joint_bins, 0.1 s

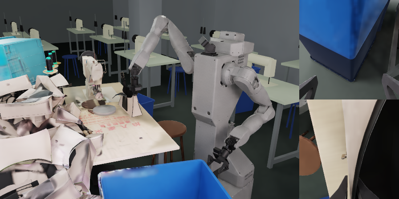R joints -2 -136 41 125 -53 -17 38, 299 -529 144, -2 1 -100, 90 -43 -2, 9. L joints -48 5 2 -124 6 19 -1, 310 251 -133, 84 0 -54, 0 -100 0, 89. Torso joints -447. Base. Head -46 48. Camera 1608 1100 879, -63 -70 -34, -74 67 0

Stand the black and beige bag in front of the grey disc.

126 127 136 128 131 133 125 0 128 128 128 128 128 128 128 253 128 128 128 128 128 128
